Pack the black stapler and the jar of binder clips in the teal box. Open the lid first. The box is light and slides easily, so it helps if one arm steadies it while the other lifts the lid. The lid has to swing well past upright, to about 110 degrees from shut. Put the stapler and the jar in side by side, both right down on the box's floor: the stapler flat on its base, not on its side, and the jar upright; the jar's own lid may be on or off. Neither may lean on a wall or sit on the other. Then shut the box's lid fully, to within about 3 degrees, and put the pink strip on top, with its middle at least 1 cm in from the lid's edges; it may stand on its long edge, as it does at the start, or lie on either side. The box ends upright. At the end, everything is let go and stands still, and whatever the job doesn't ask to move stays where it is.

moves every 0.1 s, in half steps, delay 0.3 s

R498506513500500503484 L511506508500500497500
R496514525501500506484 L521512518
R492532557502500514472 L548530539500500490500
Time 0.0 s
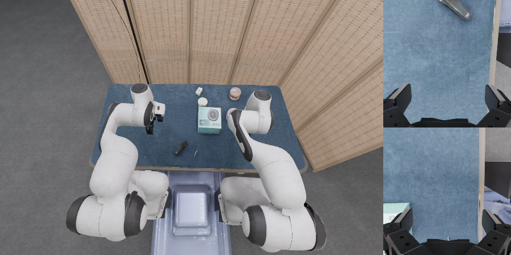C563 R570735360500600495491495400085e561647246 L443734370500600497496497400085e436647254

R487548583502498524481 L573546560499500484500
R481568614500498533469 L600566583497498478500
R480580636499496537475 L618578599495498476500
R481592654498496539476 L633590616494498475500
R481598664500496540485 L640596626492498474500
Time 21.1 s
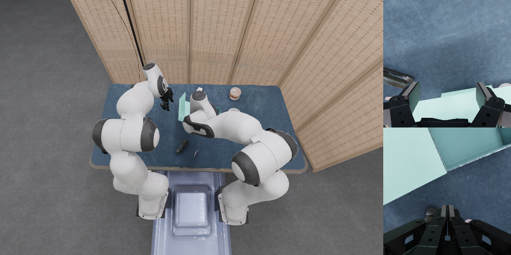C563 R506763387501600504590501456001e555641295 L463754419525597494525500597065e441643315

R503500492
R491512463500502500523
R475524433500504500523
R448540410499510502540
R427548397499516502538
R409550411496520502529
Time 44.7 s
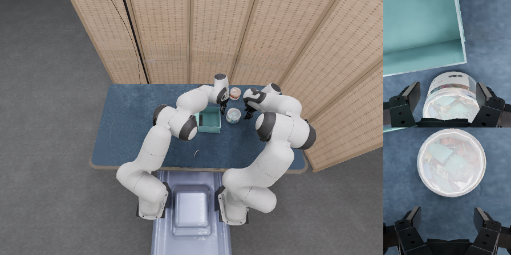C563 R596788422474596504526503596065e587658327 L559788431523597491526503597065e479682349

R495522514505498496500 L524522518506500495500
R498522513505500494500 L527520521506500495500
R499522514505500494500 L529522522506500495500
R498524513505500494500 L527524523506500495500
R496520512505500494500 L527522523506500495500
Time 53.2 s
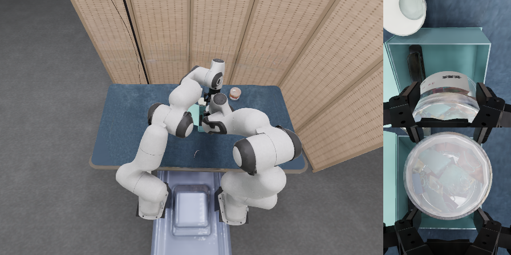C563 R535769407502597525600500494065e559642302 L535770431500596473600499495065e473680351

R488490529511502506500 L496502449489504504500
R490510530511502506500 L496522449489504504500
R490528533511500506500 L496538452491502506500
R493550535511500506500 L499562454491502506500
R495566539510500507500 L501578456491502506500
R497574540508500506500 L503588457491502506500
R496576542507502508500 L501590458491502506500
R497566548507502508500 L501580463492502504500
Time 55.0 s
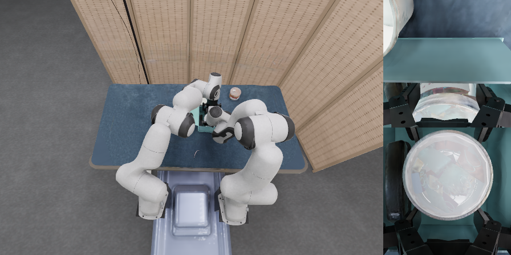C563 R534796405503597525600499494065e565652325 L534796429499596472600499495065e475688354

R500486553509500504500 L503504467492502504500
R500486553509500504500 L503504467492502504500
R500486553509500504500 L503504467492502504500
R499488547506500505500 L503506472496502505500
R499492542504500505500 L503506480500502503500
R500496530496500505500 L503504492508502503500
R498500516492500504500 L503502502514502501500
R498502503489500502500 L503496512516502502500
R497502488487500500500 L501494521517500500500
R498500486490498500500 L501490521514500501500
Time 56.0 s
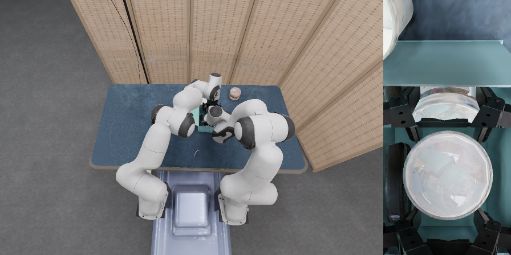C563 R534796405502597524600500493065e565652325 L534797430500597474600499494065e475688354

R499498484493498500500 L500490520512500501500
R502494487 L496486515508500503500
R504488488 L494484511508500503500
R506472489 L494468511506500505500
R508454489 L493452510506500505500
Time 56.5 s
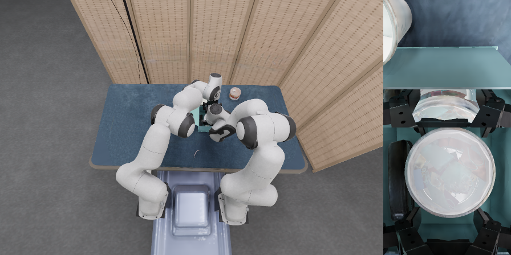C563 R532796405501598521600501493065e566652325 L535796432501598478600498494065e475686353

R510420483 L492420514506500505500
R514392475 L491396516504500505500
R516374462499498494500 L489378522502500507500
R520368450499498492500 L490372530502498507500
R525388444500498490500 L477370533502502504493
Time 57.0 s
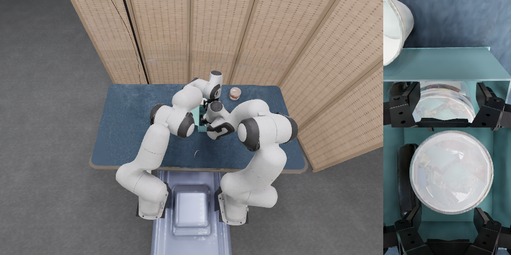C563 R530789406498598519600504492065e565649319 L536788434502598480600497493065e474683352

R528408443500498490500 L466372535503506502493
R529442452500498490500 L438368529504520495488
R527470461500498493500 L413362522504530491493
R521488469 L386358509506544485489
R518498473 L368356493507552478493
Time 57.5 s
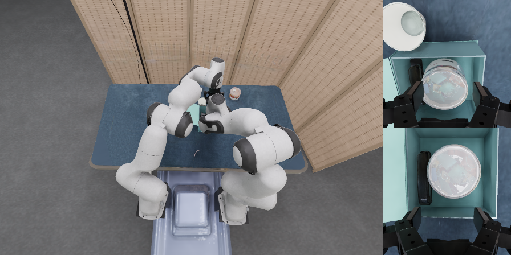C563 R530769402499598519600502493065e558642301 L534764438502598482599496490055e470675349

R513498477 L352370470509562474488
R512496481 L343386456510570470493
R511494486 L341416445516576469489
R508494489 L342442440521580466493
R505496494 L349480441528582466493
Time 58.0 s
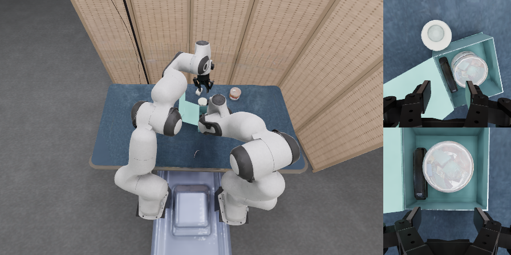C563 R532769399500598519600501494065e555641295 L509736441513598486586482452037e456660339

R502498497 L355510440531582466500
L367548440533580470500
L379574441536578472500
L397602444538572473500
L409620448538568476500
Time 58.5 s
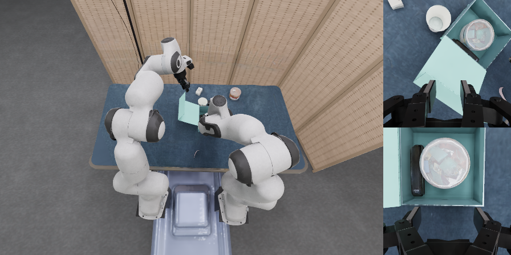C563 R533768398501598520600500494065e554641293 L483732435528595489549476416030e444649327

R496502502 L425628453534558481500
R496502502 L439630459532552484500
R496502502 L460606470526538489500
R498502503 L473586482520528493500
R498502503 L508578496512518497500
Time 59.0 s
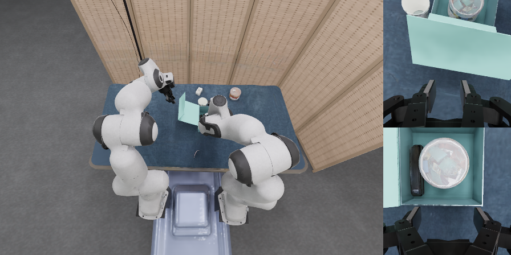C563 R533768398502598520600500494065e554641293 L466754426541591494506491401030e439646321

R498502503 L536580502508510499500
R498502503 L548574506506506499500
L550566507
L533544510
L516524512
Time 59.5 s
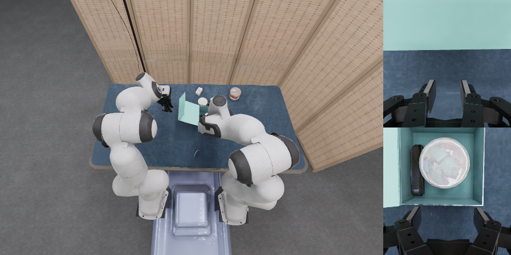C563 R533768398501598519600500494065e554641293 L466769422544590496495498400030e438647324

L505510514
L502504514
L504502511
L504502508
L502502507
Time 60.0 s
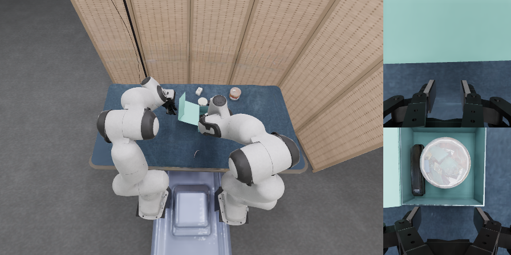C563 R533768398501598519600500494065e554641294 L470774422544590496494499400030e439649328

L501502506
L499502504
L499502504
hold
hold
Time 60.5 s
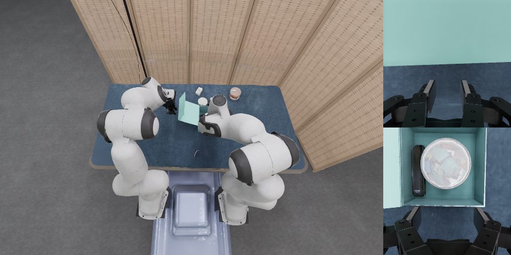C563 R533768398501598519600500494065e554641294 L470775423544590497494500400030e439649328

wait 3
R505500496 L514492498
R509502494 L525486497
R521502489497500500500 L544466495500500503500
R530504483 L555450494
R544504475496500499500 L573422490
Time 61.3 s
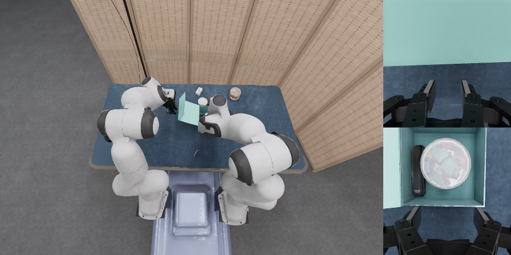C563 R533768398501598519600500493065e554641294 L472774424544590497493500400030e439649328

R551504469 L584400486498496506500
R562500461496500499500 L596394480498498519500
R568496456496500499500 L605396474497498530500
R575494451494500498500 L613414470497498540500
R579492449 L615432471497498543500
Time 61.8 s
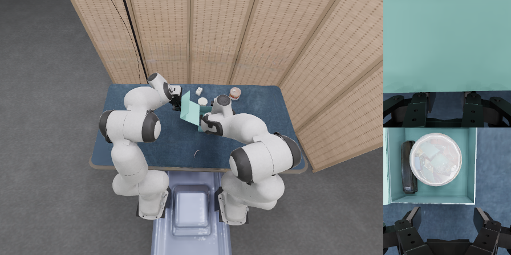C563 R540770396500599516600501493065e555640293 L485764425543590499493502400030e442648325

R581492446496500499500 L609456475498496546500
R583492443496500499500 L603474480499496547500
R585490441494500498500 L600496488498494546500
R585490441494500498500 L599514495499494544500
R583490443494500498500 L596536502499494532500
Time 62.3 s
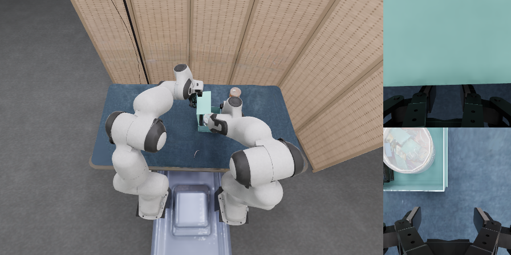C563 R555770389500599510600501492065e555640288 L508751421520598500491501400030e449647321

R582490444496502499500 L594550506499494522500
R578490446496502499500 L582566507498494513500
R575490447496500499500 L572574507499494512500
R570490450496500499500 L561584509500494510500
R566490452496500499500 L558590509501494508500
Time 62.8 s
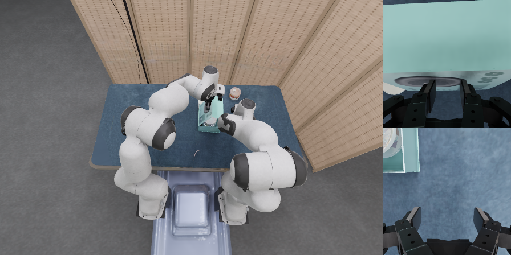C563 R571770381500600505600500491065e555640284 L529756418504600500491500400030e458652328

R559490455 L549598512504496505500
R555492457497498498500 L540604513505496506500
R547492461e499500472 L524590515506496505500
R541492466497498498500e498500473 L514574515506496505500
R529492472 L504546515506496505500
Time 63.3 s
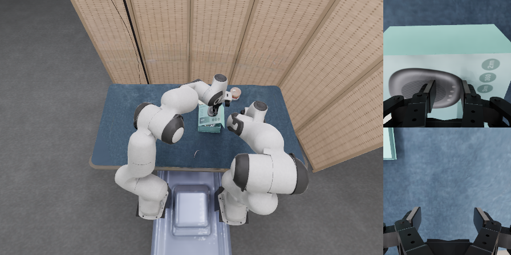C563 R584770374499600501599502489065e555640281 L540776417503600497492497400030e465661338

R517494478 L498526516508496506500
R509494482501496496500 L496510515508496506500
R506494485501496496500 L498510513508498506500
R505494484501496496500 L498484513507498508500
R504492485501496496500 L496460512507498508500
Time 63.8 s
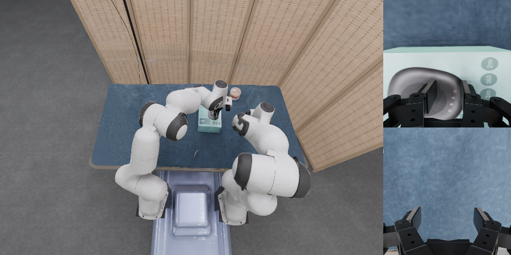C563 R588769372498600500599502488065e556639280 L542783417503600496493497400030e467665341

R504492485501496496500 L492436501507510508500
R505494486501496496500 L482420484507524508500
R504494488 L463416449506554509500
R503496490 L445418423504578508500
R499498494 L419442388504600508500
R498498499 L399462366506614509500
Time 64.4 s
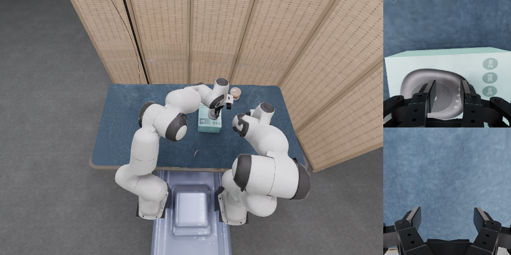C563 R588769370499600500599501490065e555640279 L544775418504600498482499402030e466662338

L384490345506624509500
L380510334508628506500
L376532326506630505500
L372544325508628503500
L373552333508622503500
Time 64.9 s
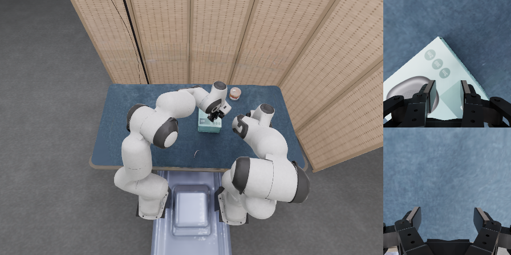C563 R588768369500600500600500490065e554640277 L533771395502600497416500446030e458650324

L376554343510616503500
L385550363510604503500
L395544380510594503500
L415530410510572503500
L435518433509554502500
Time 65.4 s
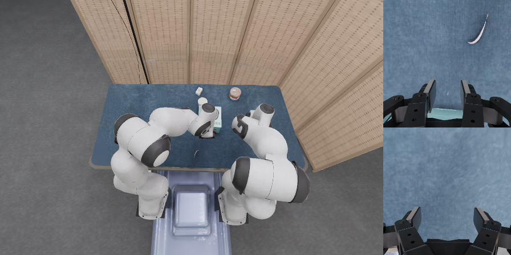C563 R588768369500600500600500490065e554640277 L516782366501600496402502520030e453643308

L456504462509532502500
L470496480507516500500
L477494490506508502500
L480494493504504501500
L482496494
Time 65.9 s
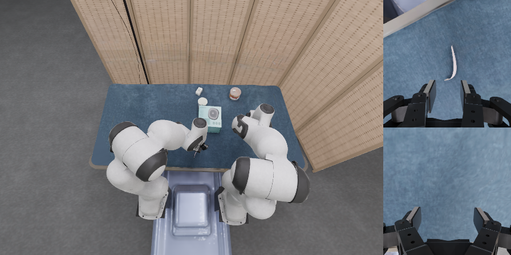C563 R588768369500600500600500490065e554640277 L508786356500600498412501547030e452641300

L482496491
L483496492
L488496496
L493496500
hold
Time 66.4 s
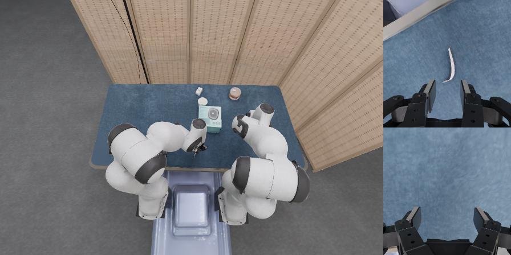C563 R588768370500600500600500490065e555640278 L507786355500600499412500548030e452641298

hold
hold
L503504500
L503504500
L503504500
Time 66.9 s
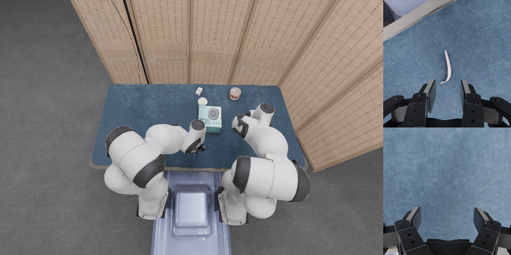C563 R588768370500600500600500490065e555640278 L506785355500600500412500548030e451640296

L503504500
L503504500
L503504500
L503504500
L503504500
L503502500
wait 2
L503498502
L503498502
L502516501500496500500
L500534503500492500500
L499560502500486500500
L493582502500484503500
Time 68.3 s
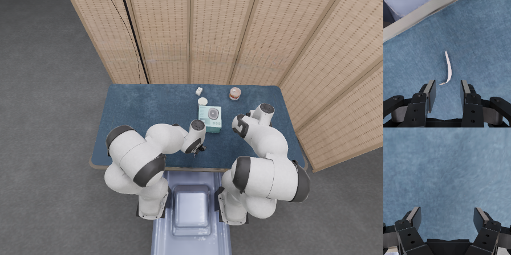C563 R588768370500600500600500490065e555640278 L506786355500600500412500548030e452641300

L490590500499486502500
L491588498497488500500
L497572498497492500500
L503554500497494500500
L510534503
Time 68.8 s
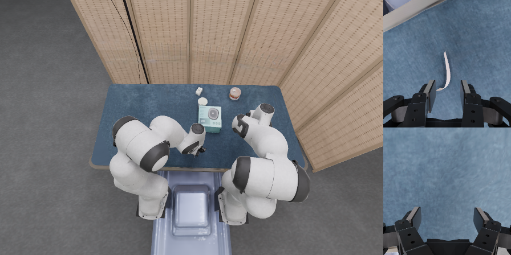C563 R588768370500600500600500490065e555640278 L505797355500600501410499543030e454644310

L511522506
L508510506
L506504505
L504502505
L504500505
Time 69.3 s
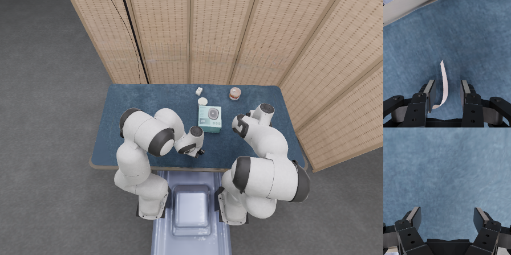C563 R588768370500600500600500490065e555640278 L505805355500600499409500541030e456648321

L504500505
L504500505
L503500502
hold
hold
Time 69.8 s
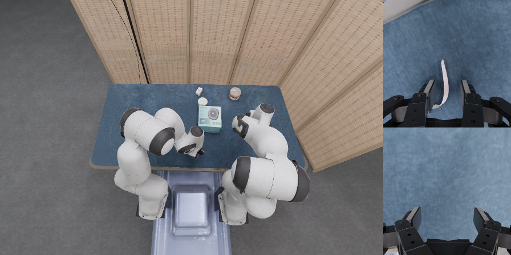C563 R588768370500600500600500490065e555640278 L505805355500600499409500541030e457648321

hold
hold
hold
L499500502500500500470
L500500500500500500470
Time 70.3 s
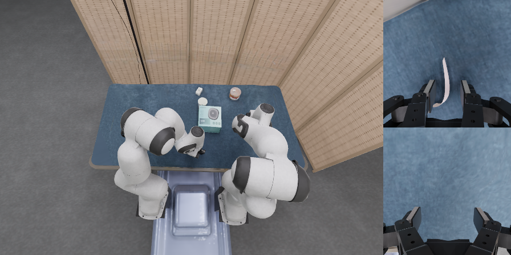C563 R588768370500600500600500490065e555640278 L505805355500600500408500540030e457648322

L500500500500500500474
L500500500500500500483
L500500500500500500493
hold
hold
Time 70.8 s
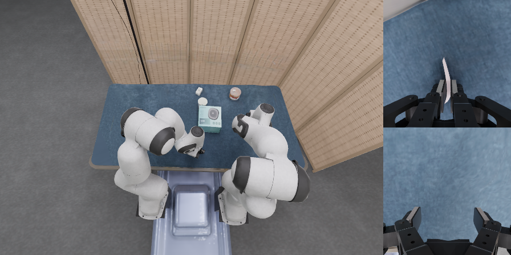C563 R588768370500600500600500490065e555640278 L505805356500600500408500540002e457648322

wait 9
L500494500
L500488500
L500468500
L498450499
L499428512
L493412525
L500398553504506505498
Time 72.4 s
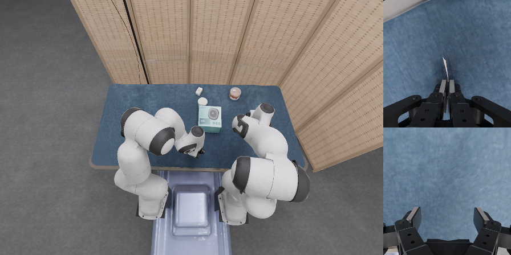C563 R588768370500600500600500490065e555640278 L508803356502600499408502539002e456647318

L510390573504508505498
L525388597501510506498
L534390611498510503498
L544400624496510502498
L551412631494510501498
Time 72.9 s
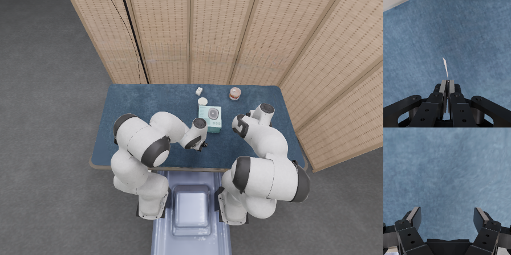C563 R588768370500600500600500490065e555640278 L511788366501600502409500541002e453644311

L556434635492510501498
L559456640492512501498
L561480639490512503498
L563498635489512502498
L559512620489512502498
